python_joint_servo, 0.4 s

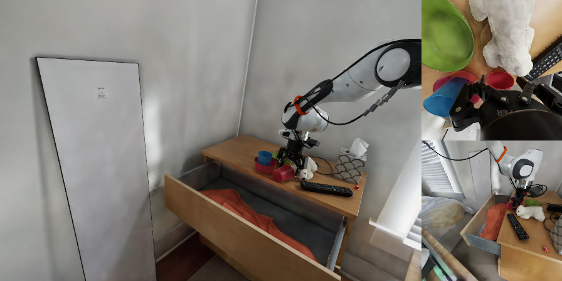R joints -21 42 -6 -94 14 131 -119, 597 -274 34, -4 13 -99, -99 13 6, 88. Camera 172 595 507, 71 -60 -36, -62 -78 7
arm.servo_j([-0.373, 0.739, -0.099, -1.643, 0.243, 2.284, -2.068])
arm.gripper.move(0.088)

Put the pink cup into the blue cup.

arm.servo_j([-0.387, 0.733, -0.085, -1.668, 0.245, 2.329, -2.073])
arm.gripper.move(0.035)
